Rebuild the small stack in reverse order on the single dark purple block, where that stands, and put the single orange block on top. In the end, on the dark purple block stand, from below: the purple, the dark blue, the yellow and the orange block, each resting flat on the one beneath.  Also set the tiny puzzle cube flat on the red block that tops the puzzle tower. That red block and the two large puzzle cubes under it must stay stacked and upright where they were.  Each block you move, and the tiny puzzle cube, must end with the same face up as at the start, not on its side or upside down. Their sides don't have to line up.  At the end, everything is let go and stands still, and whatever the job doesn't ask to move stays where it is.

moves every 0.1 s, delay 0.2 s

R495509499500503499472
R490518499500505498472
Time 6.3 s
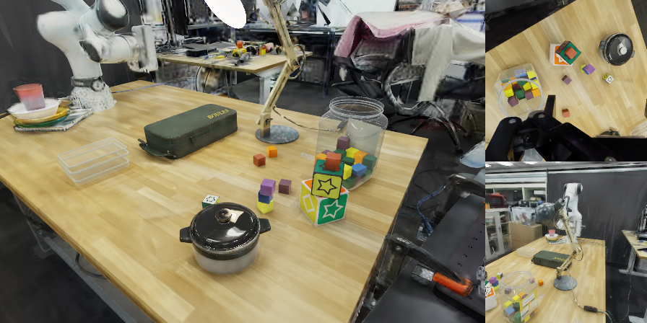C529 R559483378475595482413469461088e643415290

R483531498501509497474
R477539497501511496485
R474544496501512496495
R480533496500510497500
R480533497500511497500
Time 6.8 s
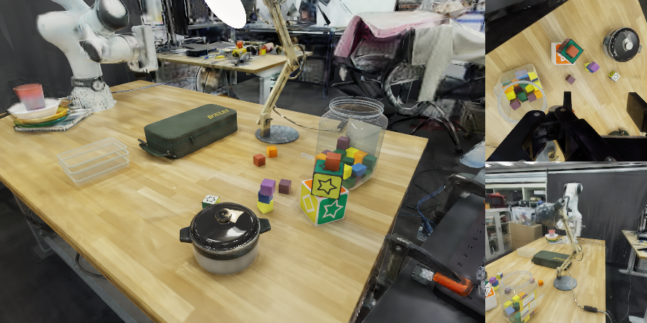C529 R554492378477596485409473468059e640413291

R479534497501512497500
R476539497501513497500
R480533496501510497500
R480534496500511497500
R478535497500512497500
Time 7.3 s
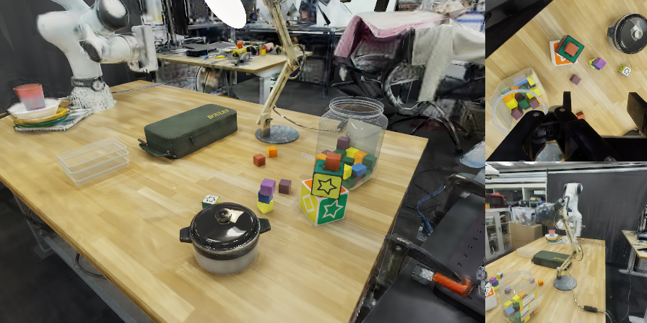C529 R546505377480597489405478479059e634411295

R476539497501513497500
R480533497501510497500
R479535497500511497500
R478536497500512497500
R475540497500513497500
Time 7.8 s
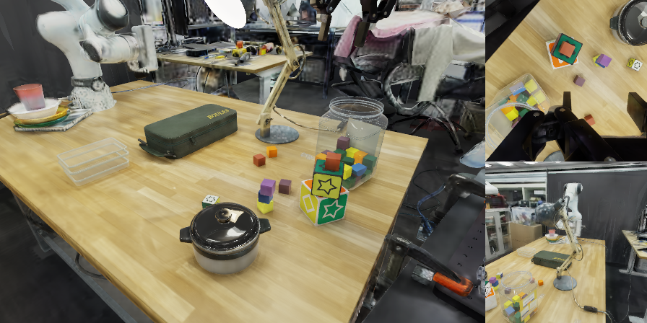C529 R540517376484598492402483489059e628409300

R480533497500510497500
R479535497500511497500
R478536499501512497500
R475540500501513496500
R480533501501510496500
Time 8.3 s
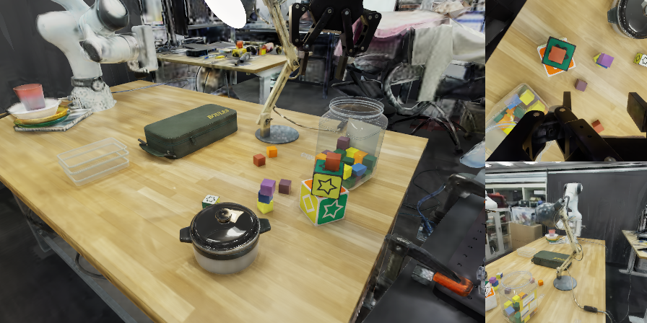C529 R532531375487599494401487503059e617407309

R480534502501510496500
R477535504501511496500
R474539505501512496500
R477532504500510497500
R476534504500510497500
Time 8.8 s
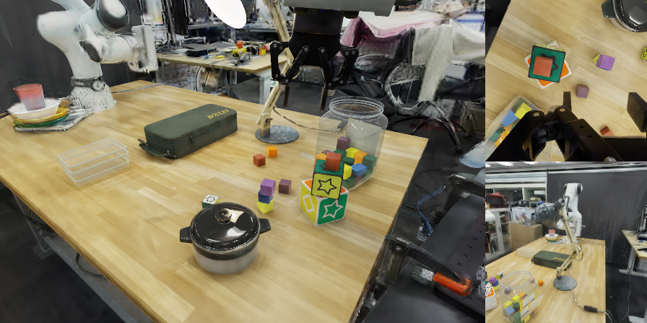C529 R526544373492600498401492515059e607408319

R476536504500511496500
R473540503501513496500
R477534502500510497500
R477535501500510498500
R479534502500509498500
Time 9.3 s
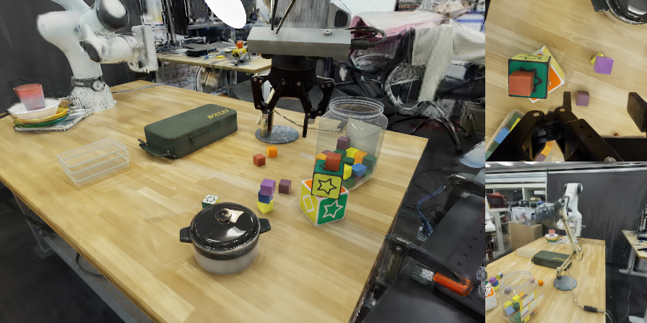C529 R519557373497600499404497527059e596412331

R480532503501508498500
R482529503501507498500
R484525503501506498500
R488516503501505499500
R491513504501503499500
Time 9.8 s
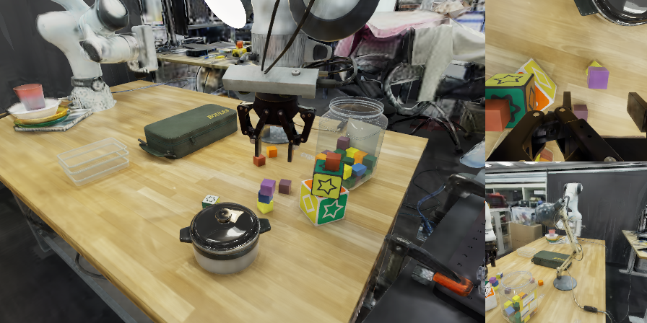C529 R514568373500600499406500535059e587418340

R494511504
R495510504
R496510504
R496510504
R496510503
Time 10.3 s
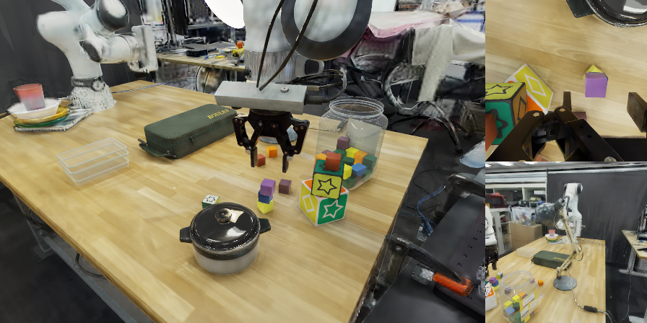C529 R513573373501600499407501537059e582421343

R496509503
R496506503
R496503503
R496500503
R496499503
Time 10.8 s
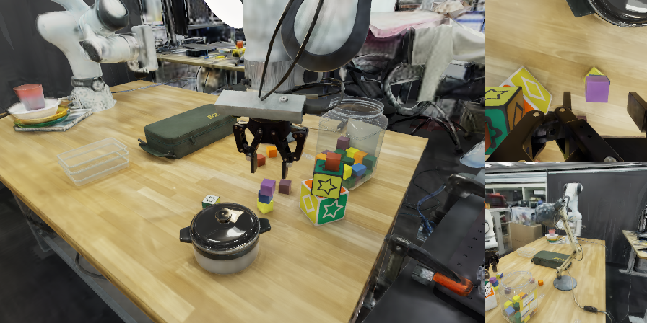C529 R512576373501600499407501537059e580422344

R497499503
R499500502
hold
hold
hold
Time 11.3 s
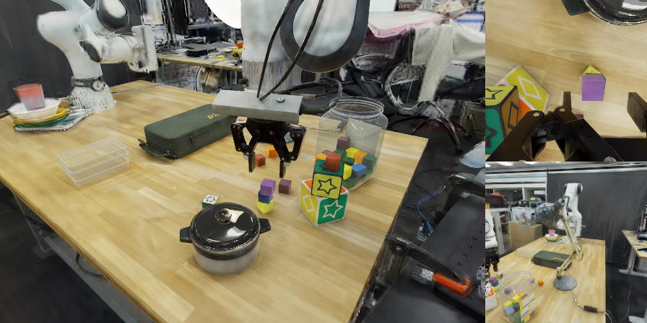C529 R512576374500600500407500538059e579423345

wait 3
R500507498
R501513498
R502517497
R502518497
R501513498
R500510499
R499508500
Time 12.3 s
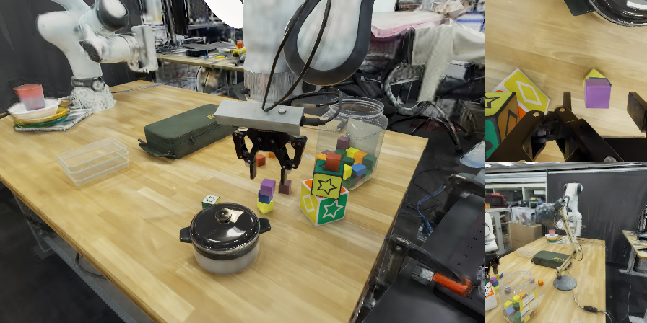C529 R512581373500600500407500537059e577425346

R499508501
R499509501
R499510501
R499507501
R499504500
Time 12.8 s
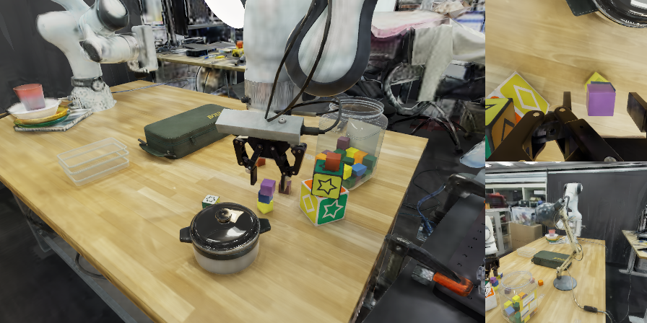C529 R512584373500600500407500537059e575427347

R499502500
hold
hold
hold
R500500500500500500460
R500500500500500500460
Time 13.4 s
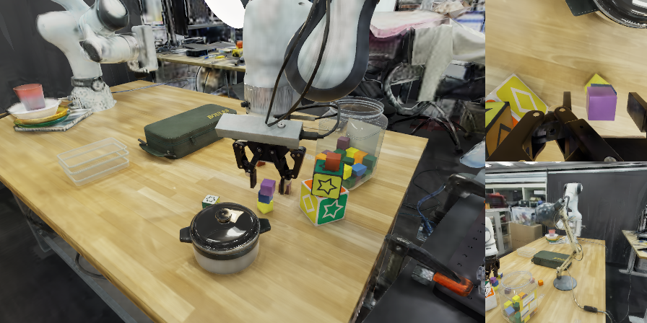C529 R512585373500600500407500538059e574428348

R500500500500500500460
R500500500500500500460
R500500500500500500464
R500500500500500500474
R500500500500500500474
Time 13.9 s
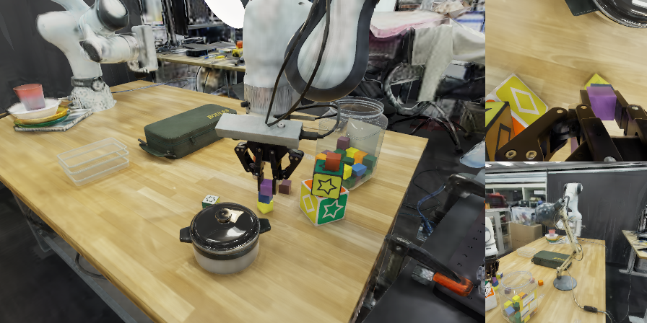C529 R512585373500600500407500538026e574428348

R500500500500500500474
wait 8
R500492501500499500490
R501484501500498500490
R504476507500495500490
R509468512500491500490
R519470523499488499490
R527475531499486499490
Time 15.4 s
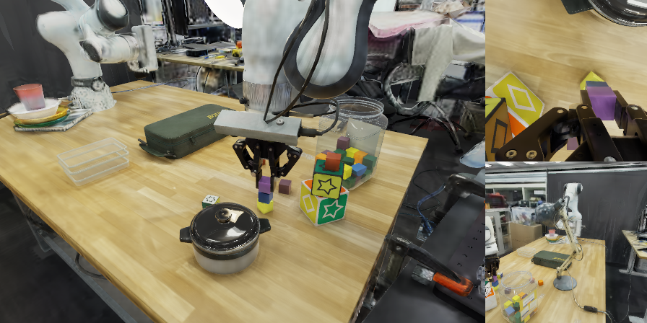C529 R511582375499600501406499535026e576427348

R530482530498487499490
R532496527498486499490
R530506522498486498490
R527512518498486498490
R519518511498488499490
